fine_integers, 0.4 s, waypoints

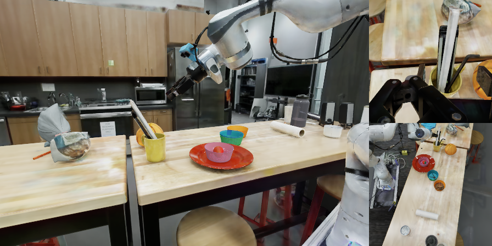R 545 291 264, 38 68 -63, 89 -44 7, 70. Camera -40 654 330, 78 -58 -24, -60 -80 -1
54525,29074,26450,-21217,-13641,-10633,7041

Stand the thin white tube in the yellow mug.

54740,29173,26516,-21208,-13649,-10624,6986
